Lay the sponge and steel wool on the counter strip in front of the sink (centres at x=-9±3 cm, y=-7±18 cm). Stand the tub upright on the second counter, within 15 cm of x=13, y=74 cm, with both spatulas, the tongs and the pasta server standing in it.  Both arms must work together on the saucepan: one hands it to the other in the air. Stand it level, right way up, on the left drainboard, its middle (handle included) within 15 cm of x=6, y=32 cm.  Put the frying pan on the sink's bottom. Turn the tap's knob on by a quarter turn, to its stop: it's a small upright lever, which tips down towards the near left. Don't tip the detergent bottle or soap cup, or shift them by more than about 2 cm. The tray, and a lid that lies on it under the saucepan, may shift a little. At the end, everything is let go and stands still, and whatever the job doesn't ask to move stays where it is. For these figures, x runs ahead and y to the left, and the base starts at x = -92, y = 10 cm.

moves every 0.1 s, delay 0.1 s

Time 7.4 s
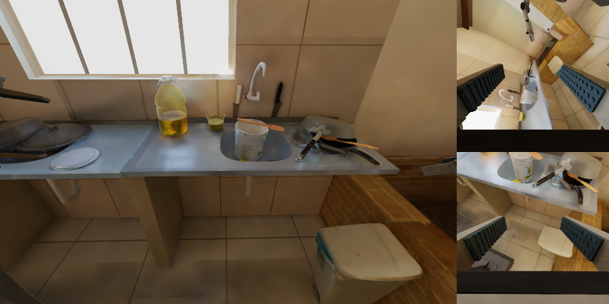C532 R617563344472570566592500539077e654501229 L432526318595523522491587451076e351496238 E500531

L504497495e507495498
L502499499e503498499
hold
hold
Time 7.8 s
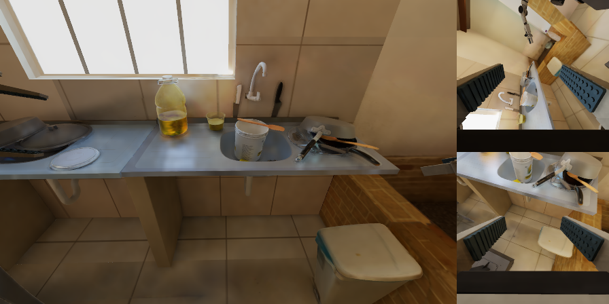C532 R617563344472570566592500539077e654501229 L433525316595524521489587452076e354494237 E500531

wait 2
B505499500
B510499499
B515498499
B518497499
B519497500
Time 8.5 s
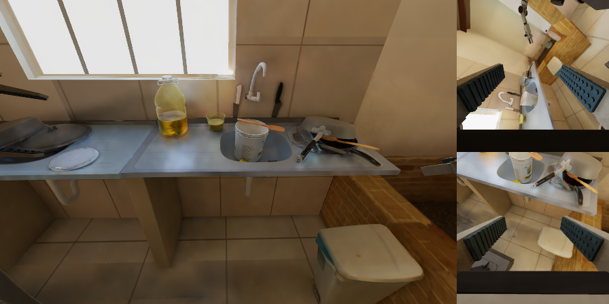C531 R619566340473570566593500537077e655505224 L436528314595524519488587452076e355497237 E500531

B519496500
B519496499
B520496499
B520496500
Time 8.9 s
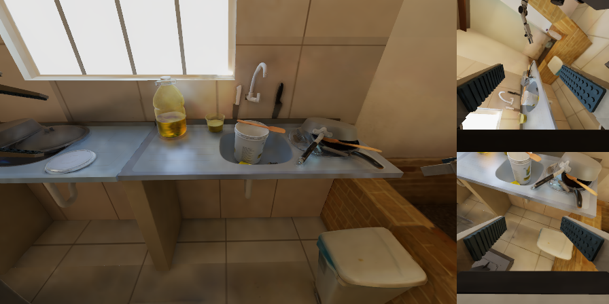C532 R617567341472570566592500539077e654505226 L434529313595524521489587452076e354497234 E500531

B520496499
B520495499
B520495500
B520495499
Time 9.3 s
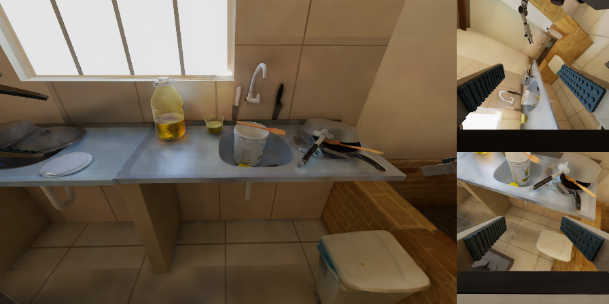C532 R617567339473570566593500538077e654505223 L434529312595524520488587452076e354497234 E500531

B520496499
B519496500
B519496499
B519496499
